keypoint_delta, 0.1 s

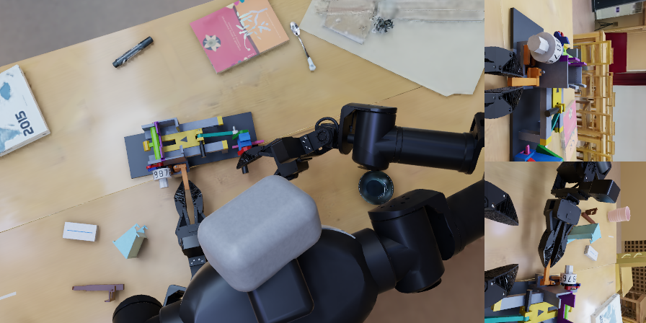R 4 1244 161, -74 61 -28, -35 0 94, 55. L -143 1334 156, -19 25 95, 98 0 20, 11. Camera 1403, 0 99 16, 100 0 0

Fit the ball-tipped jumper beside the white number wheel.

R500500500502500496499500505 L500503498490500498513500503
